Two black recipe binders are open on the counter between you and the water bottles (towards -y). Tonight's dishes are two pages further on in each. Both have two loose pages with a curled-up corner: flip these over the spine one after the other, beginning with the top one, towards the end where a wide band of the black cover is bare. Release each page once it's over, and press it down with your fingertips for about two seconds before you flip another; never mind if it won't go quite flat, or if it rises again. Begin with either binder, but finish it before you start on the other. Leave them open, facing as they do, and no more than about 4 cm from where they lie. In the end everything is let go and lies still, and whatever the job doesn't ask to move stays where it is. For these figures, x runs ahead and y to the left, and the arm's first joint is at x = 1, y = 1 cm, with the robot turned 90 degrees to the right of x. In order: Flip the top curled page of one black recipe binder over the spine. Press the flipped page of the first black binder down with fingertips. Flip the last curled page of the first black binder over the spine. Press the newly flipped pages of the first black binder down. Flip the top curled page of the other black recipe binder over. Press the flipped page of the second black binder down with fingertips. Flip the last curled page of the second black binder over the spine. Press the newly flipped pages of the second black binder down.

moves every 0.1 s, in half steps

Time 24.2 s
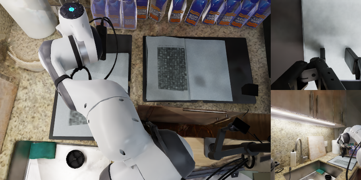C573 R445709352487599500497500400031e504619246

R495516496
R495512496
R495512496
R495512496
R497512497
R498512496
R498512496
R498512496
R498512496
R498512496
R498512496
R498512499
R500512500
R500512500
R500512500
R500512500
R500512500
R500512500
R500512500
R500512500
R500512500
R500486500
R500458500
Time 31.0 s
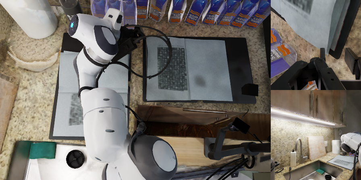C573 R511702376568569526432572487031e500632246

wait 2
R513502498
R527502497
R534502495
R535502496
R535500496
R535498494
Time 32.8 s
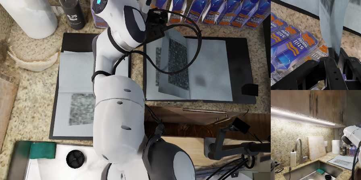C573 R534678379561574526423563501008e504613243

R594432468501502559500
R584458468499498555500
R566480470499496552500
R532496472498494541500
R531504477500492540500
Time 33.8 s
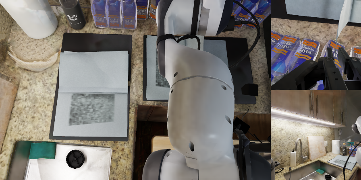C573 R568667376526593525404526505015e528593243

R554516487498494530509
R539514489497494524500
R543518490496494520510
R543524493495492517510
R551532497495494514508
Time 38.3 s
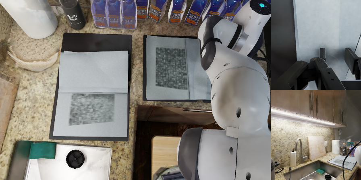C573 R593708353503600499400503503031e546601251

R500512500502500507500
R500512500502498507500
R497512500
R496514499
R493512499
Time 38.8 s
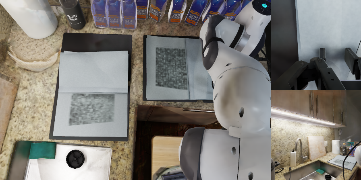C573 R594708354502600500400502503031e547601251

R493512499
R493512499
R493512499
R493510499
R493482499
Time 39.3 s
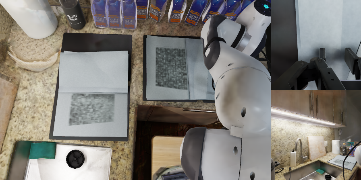C573 R594708354500600500400500502031e547600251

R494454498
R466434505501496490500
R438416512503492481500
R417420515503490473500
R409430516504492469500
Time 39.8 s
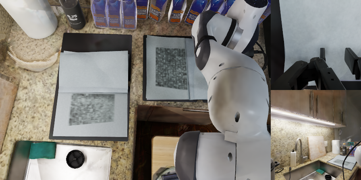C573 R584701358505600502400505496031e543598249

R414446513505494467500
R448462502505498473500
R456468501505498473500
R456468504505498473500
R447466509507496471500
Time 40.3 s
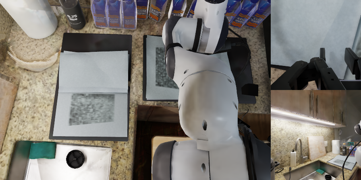C573 R568698362519598505402519490031e532597247

R455468509507498474500
R450472512508498473500
R450476517508498470500
R443478522509496468500
R459480522508498473500
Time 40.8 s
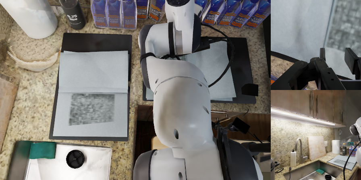C573 R553697364530595509406531486031e523598244

R454480528509496471500
R453478536509496468500
R443478540512494465500
R454478537511496470500
R449480537511496470500
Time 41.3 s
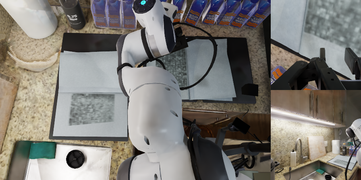C573 R540698367540591514411542481031e514603244

R447480539509496468500
R440480541509496465500
R453476536509498468500
R449480537511496467500
R447484539511496467500
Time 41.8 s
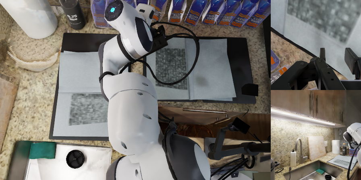C573 R527701371550585518418553478031e508612245

R444486539511496467500
R449484537512496468500
R458486535512498471500
R468484533512498474500
R478482531513498477500
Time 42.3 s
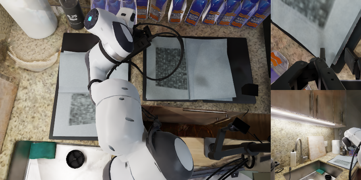C573 R516705375558578522425562475031e504622247

R483478528511500478500
R487476523512500481500
R489472522512500481500
R493474520510500482500
R495480517510500482500
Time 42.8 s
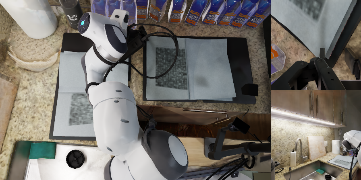C573 R514707376562575524430566475031e504628248

R495486517512500484500
R497486516512502486500
R498488511511502488500
R499488510509502489500
R499488510508502491500
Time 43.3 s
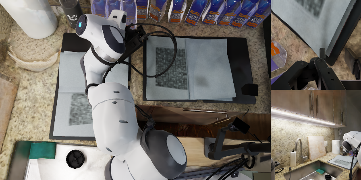C573 R513707377564573525432569475031e504630248

R499488510508502491500
R499488510508502491500
R499488507507502492500
R500488506507502492500
R500488506505502494500
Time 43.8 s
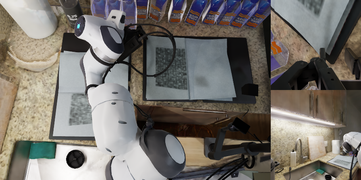C573 R513707378566571527433571477031e503632248

R500488503
R500490500
R500490500
R501490498
R501490498
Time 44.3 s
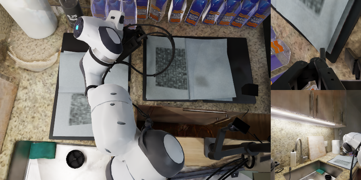C573 R513706379567569527434572478031e503633248

R501490498
R500492497
R500494497
R500496497
R500498497
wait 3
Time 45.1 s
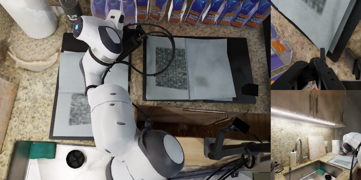C573 R513705379567569527435573479031e503633248

hold
hold
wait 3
R507504501
R516506506
R523504507
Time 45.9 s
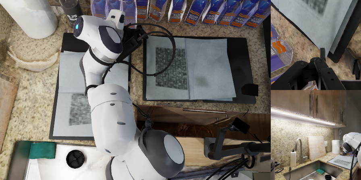C573 R514705379568569527435573479031e503633248

R529504507
R532502506
R532502506
R529496507
R529490507
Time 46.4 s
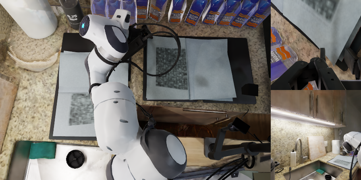C573 R519705379568569526434573480031e504630248

R524474506503500503488
R519460503505502504488
R526426504512510511481
R537398503517516515490
R558378501519520527491
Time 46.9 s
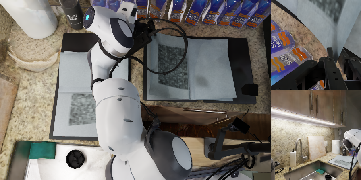C573 R525694379567570525431571486009e506622247

R572370497518520540500
R589382493516518551500
R604396491514516557500
R603426489511510555500
R591452490506506551500
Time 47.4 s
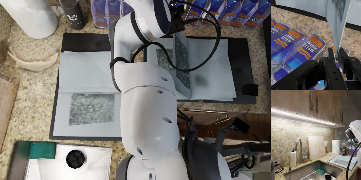C573 R544672379550583524414552501008e515602244

R579470492507502546500
R547484498506498535500
R550490501506498532507
R557494502505498534507
R573494505505498537505
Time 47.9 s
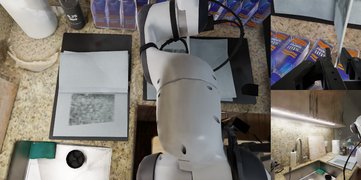C573 R557669377533591524406533503016e526593242

R564492509506496529500
R571496510504498525507
R573502508503498524507
R580510509501498523505
R566508510501500517500
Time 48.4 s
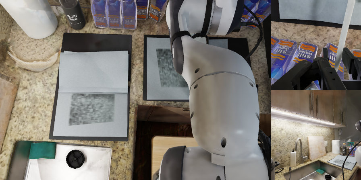C573 R571670376520595523402520503023e536591244

R570512511501500511508
R572516512499500507508
R580526515498500506505
R566522518
R574532522497500500500
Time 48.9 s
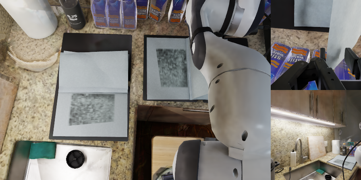C573 R584673374517596520401517503030e542593246

R577540525494500498500
R578546526493500496500
R583558527493502496500
R585566527493502499500
R573560527494502500500
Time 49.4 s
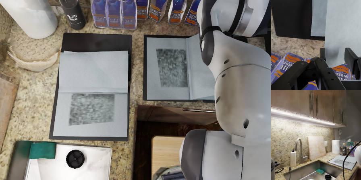C573 R596681373519597513402519503030e547599250

R542560507493500505500
R511558488495500509500
R487556470494500513500
R479556455495500514500
R475554441494502516500
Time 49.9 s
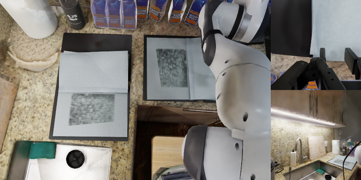C573 R597693368515599506401514502030e549602252

R472548432495502517500
R469540430497502519500
R470536431497502519500
R480524450501502514500
R485522460502502513500
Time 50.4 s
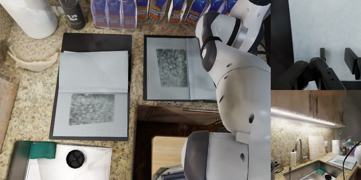C573 R590701355506600499400506502030e547597249

R489522467504502511500
R491522471502502510500
R496520478503504508500
R501512487505504507500
R507512498507504504500
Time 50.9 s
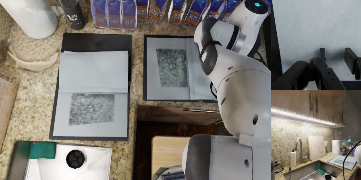C573 R587705349501600496400501502030e547595247

R509512505509502502500
R512514508509502502500
R513518509509504502500
R515518510509504502500
R515520510509504502500
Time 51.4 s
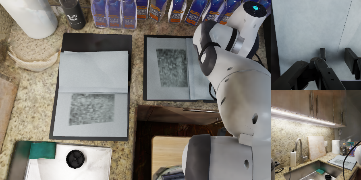C573 R586707349501600497400501502030e547595247

R515520510507504501500
R515520510507504501500
R515520510507504501500
R515520510507504501500
R515520510507504501500
R515520510507504501500
R516518506
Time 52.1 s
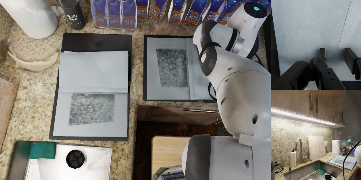C573 R586707349500600498400500502030e547595247

R516518506
R516518506
R516518506
R516518506
R516518506
R516518506
R509516502
R500512500
R500512500
R500512500
R501512498
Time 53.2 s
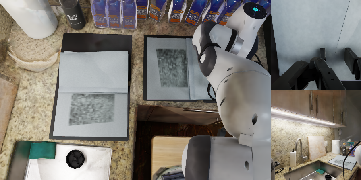C573 R586707350501600499400501502030e547594247

R503512500
R503512500
R503512500
R503512500
R503512500
R503484500
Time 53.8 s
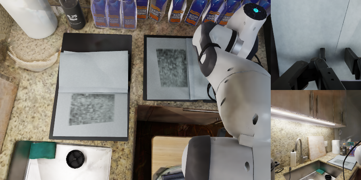C573 R586707350500600500400500503030e547594246

R503458500
R502424507500500500540
R501392514500500500540
R501368533499502502540
R502358549498502499539
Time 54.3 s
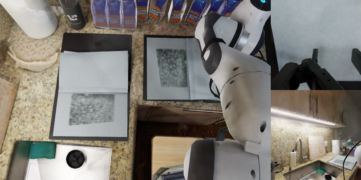C573 R583696352498600501400498502055e547592245

R502366571498502496530
R503380585497504495521
R507406586495504493513
R513430586495504490505
R520464565495504490500
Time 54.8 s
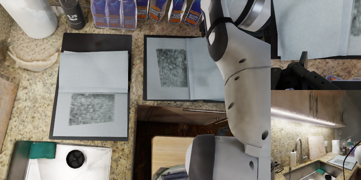C573 R578676364496600501400496501080e548595247

R524488545497504492500
R526498528497504492500
R524496518497504495500
R519490512497504495500
R518486510497504495500
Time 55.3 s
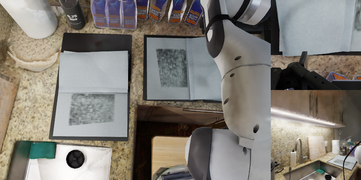C573 R580677367498600499400498502080e550601251

R515484513
R507480517
R500480516
R495482512
R496488507
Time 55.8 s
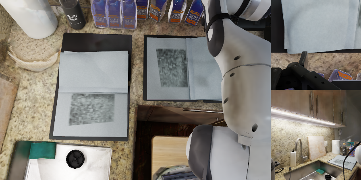C573 R582675368500600499400500503080e552603252

R499496502
hold
R500504497
R500504497
hold
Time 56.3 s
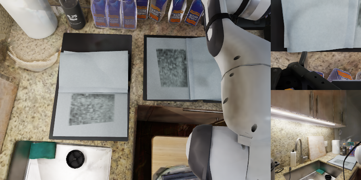C573 R581675369500600499400500503080e552603252

hold
hold
hold
hold
hold
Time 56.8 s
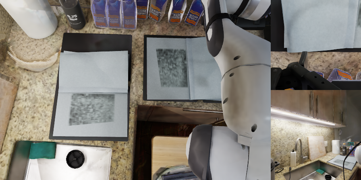C573 R581675369500600499400500503080e552603252

hold
hold
hold
hold
hold
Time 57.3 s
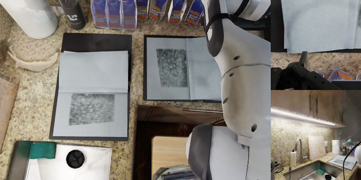C573 R581675368500600499400500503080e552603252

R500496500
R500496500
hold
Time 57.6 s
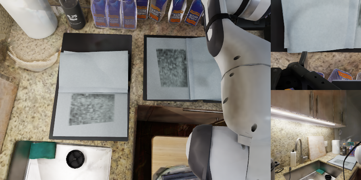C573 R582675369500600499400500503080e552603252

done
